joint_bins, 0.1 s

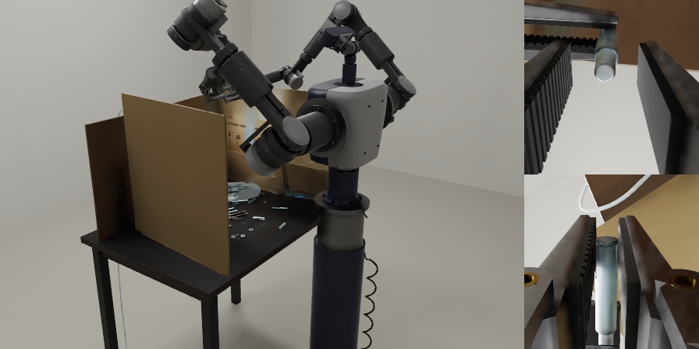R joints 42 83 108 101 112 45 -36, 594 -16 477, 51 83 -23, -56 12 -82, 10. L joints 133 -77 22 92 -90 -38 -74, 562 20 509, 69 -50 -53, 43 86 -25, 30. Camera -712 1445 870, 55 -76 -34, -81 -59 0

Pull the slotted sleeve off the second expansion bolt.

128 128 128 128 128 128 128 17 127 128 128 129 128 128 127 106
